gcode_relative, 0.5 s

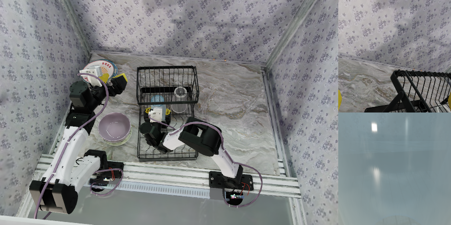R 300 66 85, 99 -2 -12, -2 -100 2, 77. L 311 242 316, 93 -35 -9, -28 -86 43, 92. Camera -195 -22 947, 49 3 -87, 9 -100 1

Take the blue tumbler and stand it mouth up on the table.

T1 G91 G1 X-55.1 Y-5.7 Z10.9 A0.2 B3.7 C2.3 S63.2
T2 G91 G1 X-28.3 Y-22.4 Z12.5 A6.7 B-7.8 C-7.1 S93.0
